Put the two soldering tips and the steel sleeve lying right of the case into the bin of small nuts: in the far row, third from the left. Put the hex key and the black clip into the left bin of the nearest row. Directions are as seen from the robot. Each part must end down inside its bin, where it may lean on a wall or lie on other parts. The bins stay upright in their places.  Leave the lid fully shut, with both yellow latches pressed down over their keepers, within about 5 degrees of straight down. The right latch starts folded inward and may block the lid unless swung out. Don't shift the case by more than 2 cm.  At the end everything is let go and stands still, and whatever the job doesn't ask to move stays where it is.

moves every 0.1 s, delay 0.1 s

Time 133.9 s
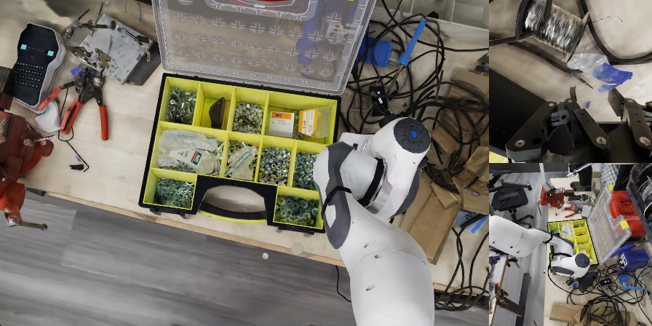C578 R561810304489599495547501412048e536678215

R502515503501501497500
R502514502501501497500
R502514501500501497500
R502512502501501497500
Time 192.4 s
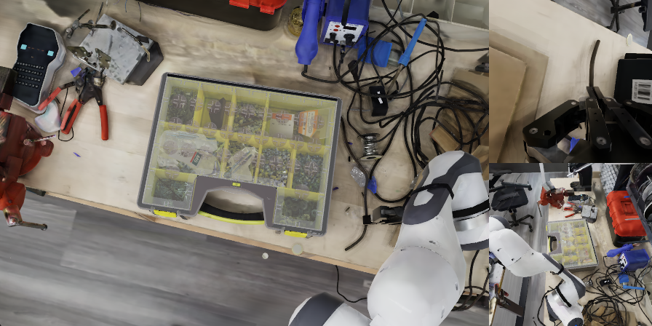C578 R569808282434575494425434507005e539689221

R502499500501497487495
R499493499501496481495
R498487496501495474495
R496482493501495471495
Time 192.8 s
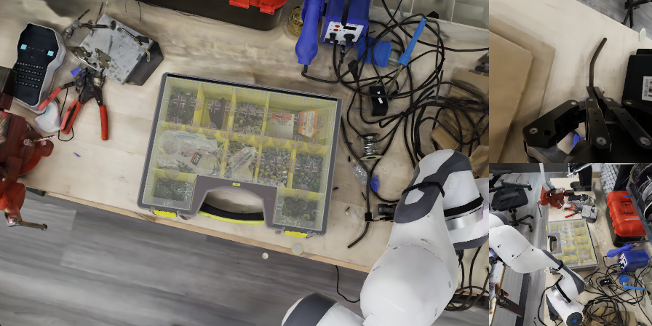C578 R571809284443582496418443506005e535685221

R494480490501495470495
R494480487501495470495
R495483486502496470495
R497485485502496470495
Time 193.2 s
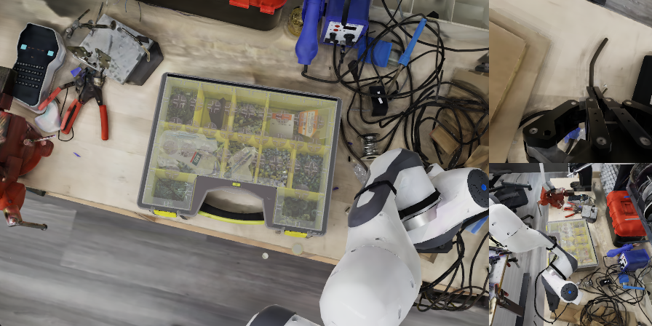C578 R571806285470595496404470501005e521674219

R498487485503496470495
R498488485503495470495
R499489486504495473495
R499490488503496475495
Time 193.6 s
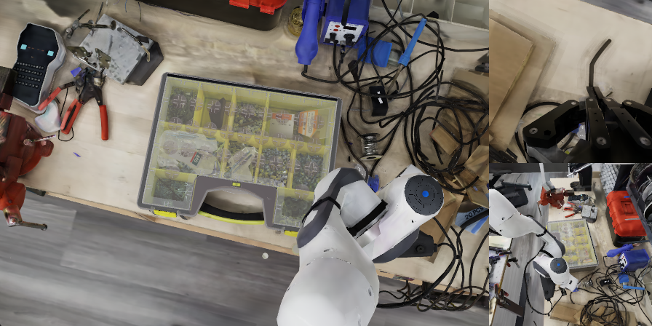C578 R571804284501600500400501497005e510666214

R500492489502497484495e474492492
R502493491501498491495
R504493494500499496495
R507493496
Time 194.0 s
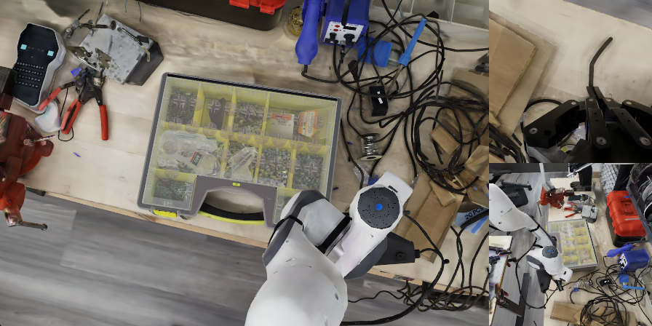C578 R569803282517598503402517495005e502663212

R506493498
R505493499
R503494500
R500495500
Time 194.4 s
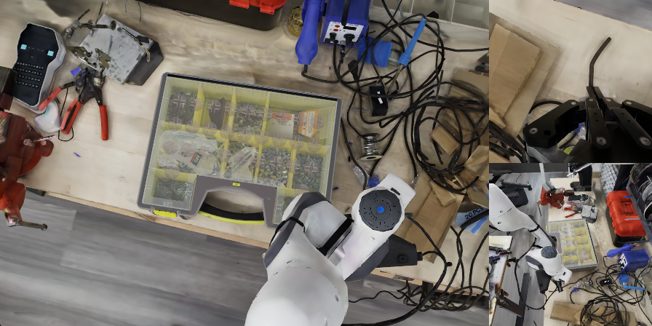C578 R571803281518598503402518496005e502663212

R499497500
hold
hold
hold
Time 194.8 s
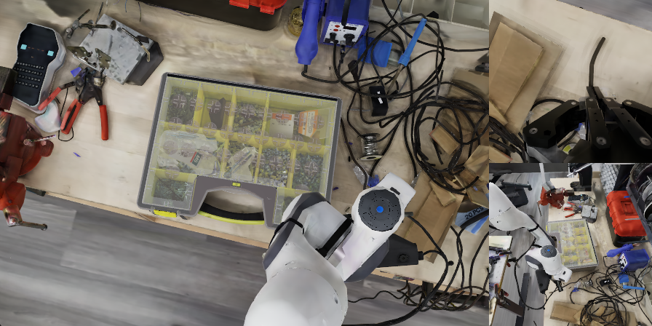C578 R571802281519598503402519495005e501663211

hold
R500502500
R500503500
R498505500499500500514
R497506500499500500511
R497506500498501506511
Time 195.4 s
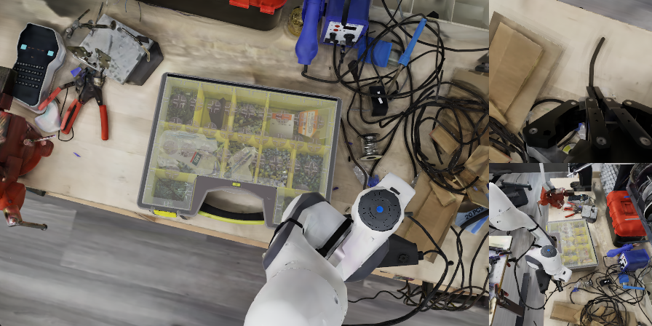C578 R571802281519598503402519494007e502663211

R497505501498502512507
R498503503497501519500
R501499507498499524500
R502496510498497528500
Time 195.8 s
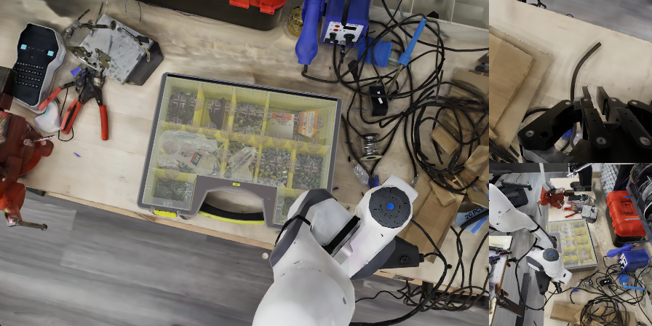C578 R569803278508600498400508496016e505663211

R501496512499495531500
R499498513500494532500
R499502515500494532500
R500508515500494532500
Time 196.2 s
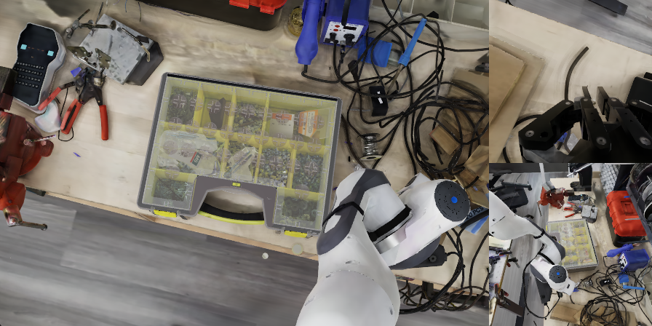C578 R568799277479598494403478494016e515664211

R501512516500494532500
R501515517500494532500
R502516518501494531500
R502516519501495530500
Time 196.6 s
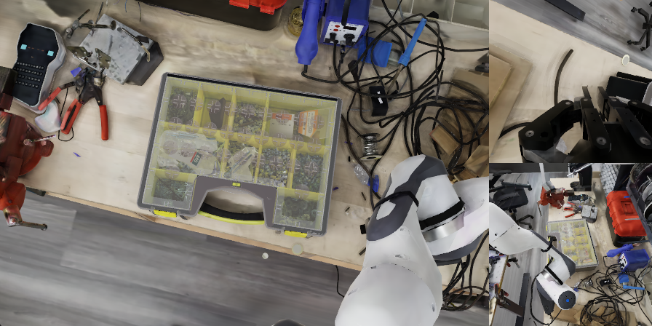C578 R566797276450586490414449492016e527672215

R502516519502495530500
R502515519503496528500
R503515518504496526500
R503515517504497521500
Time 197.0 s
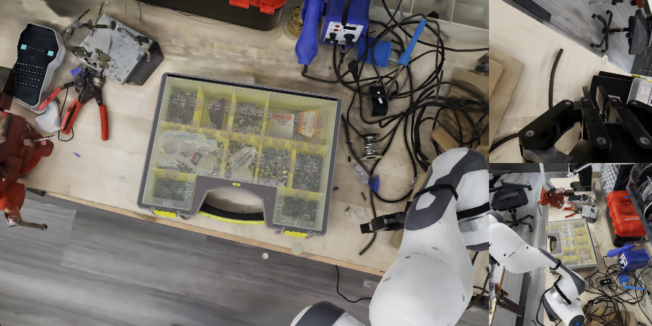C578 R566796276429569486431428492016e539685219

R503514517505498517500
R501514516505499512500
R500512516505499508500
R499511515505499505500
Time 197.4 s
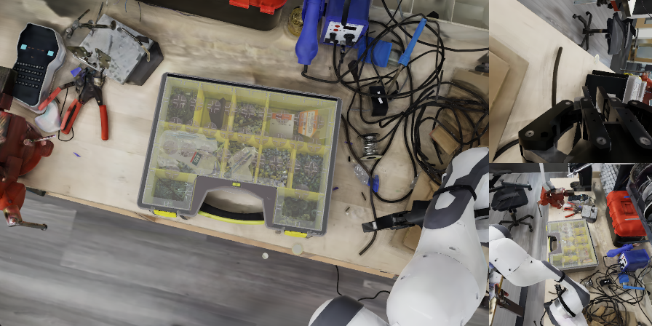C578 R567798277421559484442419491016e546695220

R499509514505500504500
R499509513505500504500
R500509509504500504500
R501508505503500503500
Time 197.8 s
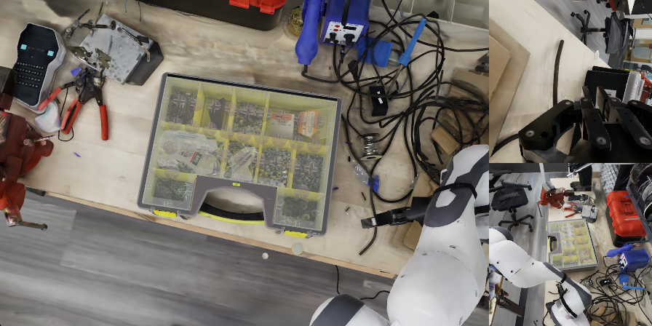C578 R566798279420557485444418489016e547698220

R502505503
R501502502
R500498501
R499497501
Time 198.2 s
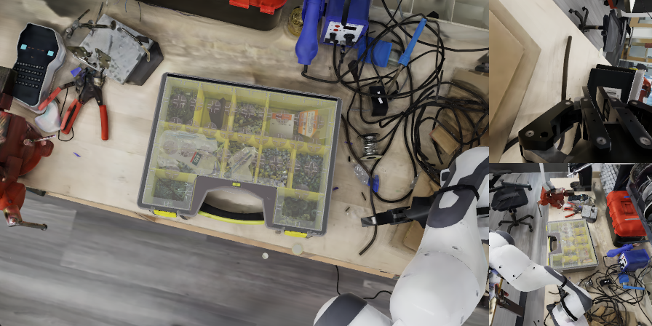C578 R567801280418556487446417487016e549702220

R499497500
R498498499
R498499498
R498499498
R498499498
R498499498
R498499498
R502499498499501498500
R505500497499502496500
R514501497500505491500
R522503497500507487500
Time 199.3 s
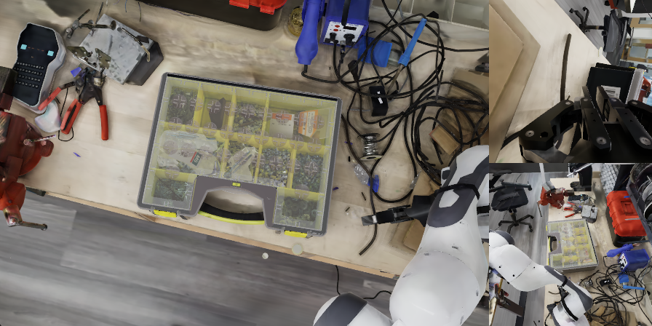C578 R568800281419557487445418487016e549701220

R527504497500509484500
R529503496500509483500
R521507496499508486500
R512510496499507489500
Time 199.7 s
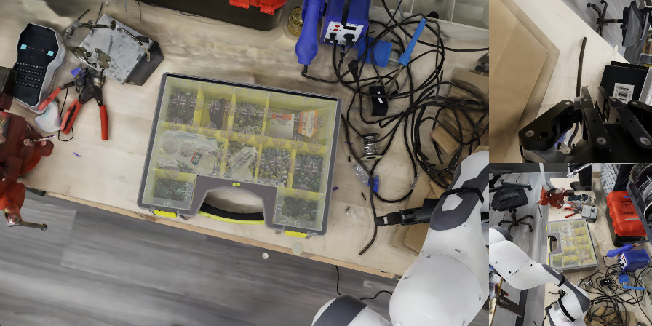C578 R576801281426567493434426490016e547696220

R501514496499505493500
R494516497499503495500
R490516498499502496500
R490514499499502497500
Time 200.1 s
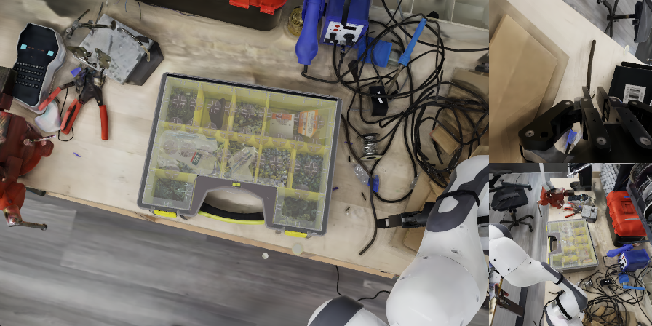C578 R577805280430571495429430493016e545693219

R492511500500502497500
R494509500501502498500
R497505501501502498500
R499503501501502498500
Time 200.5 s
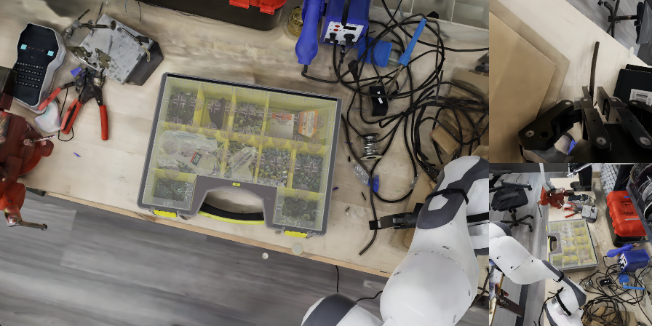C578 R573808279431572493429430493016e543693220

R501501502502502498500
R502501502502502498500
R502501502502502498500
R502501502
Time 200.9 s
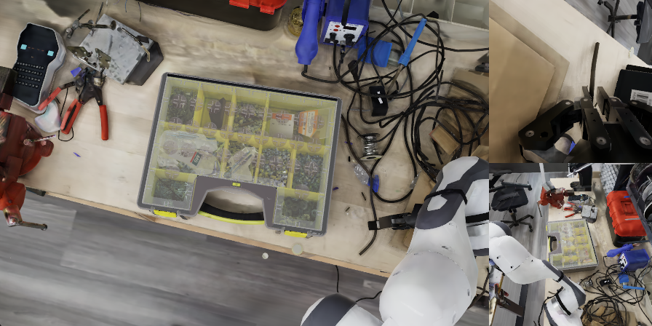C578 R573809279431572494428430494016e543693220

hold
hold
hold
hold
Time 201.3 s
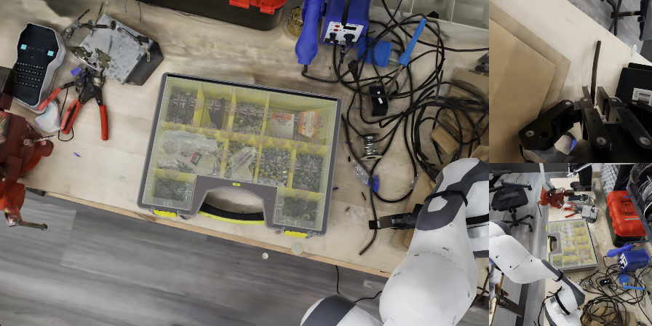C578 R574809279432573496427432494016e543692220

hold
hold
hold
R500500500500500500484
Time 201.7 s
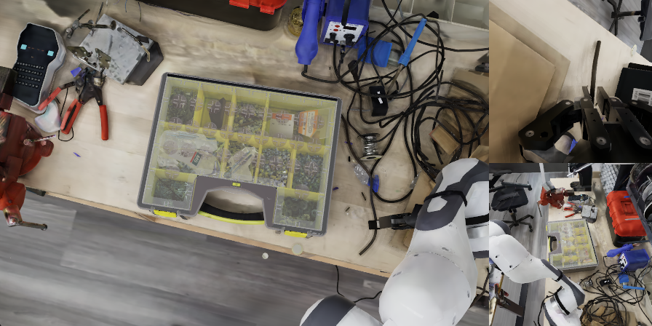C578 R573809279432573496427432494016e543691220

R500500500500500500484
R500500500500500500488
R500500500500500500495
R500500500500500500495
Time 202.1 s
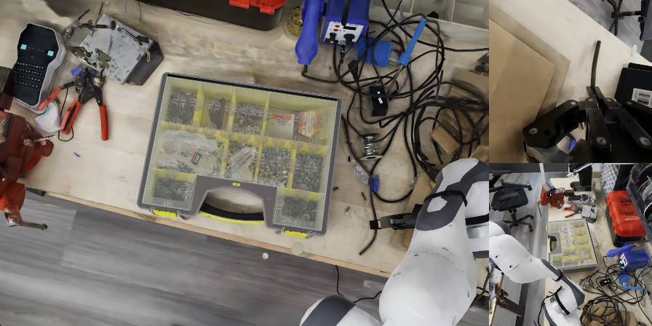C578 R573809279432573496427432494006e542691220

R500500500500500500495
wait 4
R500499500500500497495
R500498501500499495495
R499493501501499487495
R498489501501498481495
R496485499502497475495
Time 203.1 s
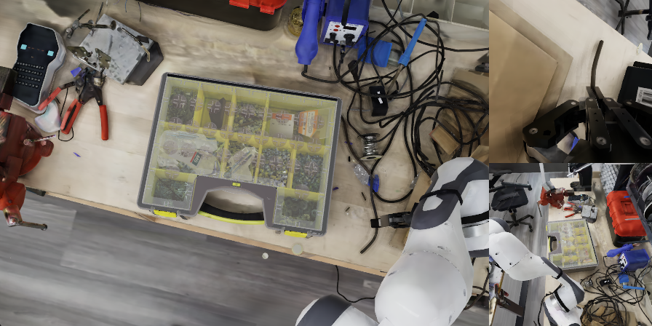C578 R574809281437578497423437493005e539688220

R494481497502495471495
R493481495502494469495
R494483495503495468495
R496486496504495469495
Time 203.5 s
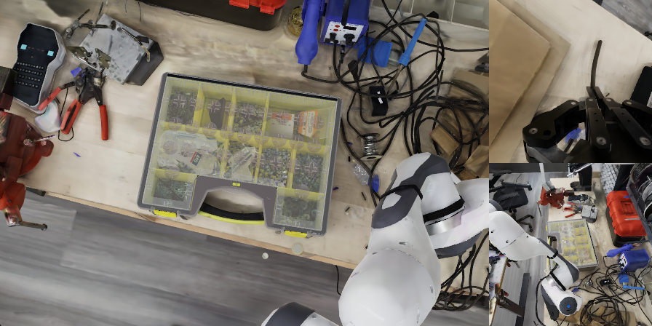C578 R575806283463593499408463487005e526676219

R498488497504495470495
R501490500505495471495
R504490504505494471495
R505491508506494470495
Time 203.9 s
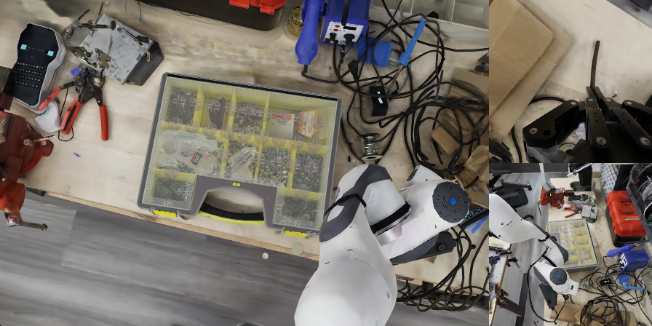C578 R575804284494600503402494479005e514667215

R506492512507493470495
R506494515509493470495
R507496516510493471495
R509499517510493471495
